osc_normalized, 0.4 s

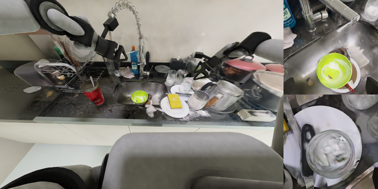R 521 -301 169, 19 42 -89, 91 -43 0, 89. L 479 163 303, 63 -48 -62, -60 -80 0, 71. Base. Camera 64 58 461, 69 0 -72, -1 -100 0

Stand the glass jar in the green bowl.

[-0.007, -0.077, -0.042, 0.012, 0.003, 0.009, -1.00, 0.000, 0.000, 0.000, 0.000, 0.000, 0.000, -0.61, 0.000, 0.000, -0.001]
